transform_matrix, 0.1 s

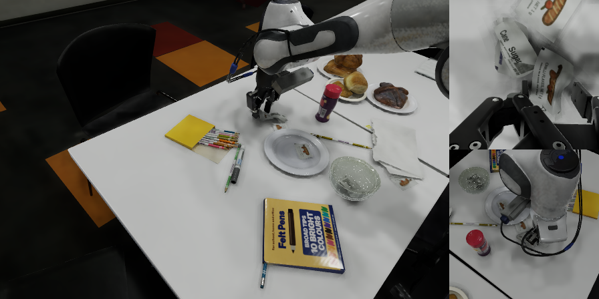R 776 -50 13, 0 0 -100, -1 100 0, 51. Camera 258 536 591, 54 -46 -70, -59 -80 8
matrix: -1.000 -0.014 -0.002 0.776 -0.014 1.000 0.000 -0.050 0.002 0.000 -1.000 0.013; gripper: 0.051

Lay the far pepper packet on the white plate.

matrix: -1.000 -0.013 -0.001 0.777 -0.013 1.000 -0.001 -0.050 0.002 -0.001 -1.000 0.013; gripper: 0.049
